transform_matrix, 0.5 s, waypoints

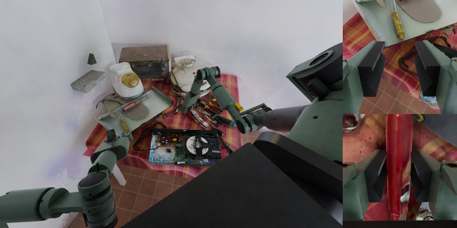R 658 -495 19, 22 3 -98, 14 -99 0, 22. L 510 -49 264, 72 -27 -64, -26 -96 11, 29. Base. Head -32 48. Camera 95 -31 804, 57 -35 -75, -53 -85 0
right matrix: 0.965 0.143 0.218 0.658 0.140 -0.990 0.030 -0.495 0.220 0.001 -0.976 0.019; gripper: 0.022
left matrix: 0.641 -0.256 0.724 0.510 -0.082 -0.960 -0.267 -0.049 0.763 0.111 -0.636 0.264; gripper: 0.029
base: 0.000 0.000 0.000
head: -0.562 0.838

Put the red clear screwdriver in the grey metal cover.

right matrix: 0.954 0.212 0.212 0.656 0.207 -0.977 0.046 -0.494 0.217 0.000 -0.976 0.065; gripper: 0.000
left gripper: 0.030
